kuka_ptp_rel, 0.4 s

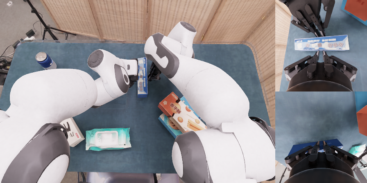R joints 11 50 2 -80 24 117 37, 650 -27 56, -24 34 -91, -97 -14 21, 14. L joints -7 35 -10 -115 -44 165 66, 636 57 56, 25 -36 -90, -97 -14 -21, 14. Camera 262 -13 864, 35 5 -94, 13 -99 0

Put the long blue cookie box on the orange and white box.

R: PTP_REL {A1 -0.04, A2 -1.99, A3 -0.05, A4 -0.71, A5 -0.19, A6 -1.18, A7 0.53}
R: GRIP(14.1)
L: PTP_REL {A1 -0.77, A2 -2.59, A3 0.99, A4 -1.09, A5 0.94, A6 -1.31, A7 -1.35}
L: GRIP(14.5)
